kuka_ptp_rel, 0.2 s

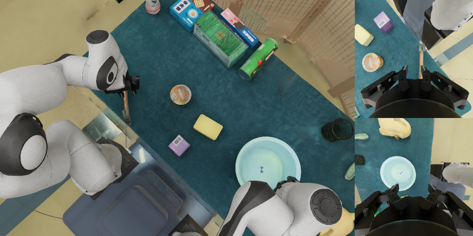R joints -1 -40 0 -153 0 112 44, 331 -256 317, -2 1 -100, -100 0 2, 85. L joints -2 -20 36 -166 1 137 112, 261 365 122, -10 -27 -96, -80 59 -9, 40. Camera 174 -7 1238, 14 14 -98, 71 -71 0

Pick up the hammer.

L: PTP_REL {A1 0.60, A2 0.16, A3 0.37, A4 0.07, A5 0.49, A6 -0.38, A7 0.39}
L: GRIP(39.8)
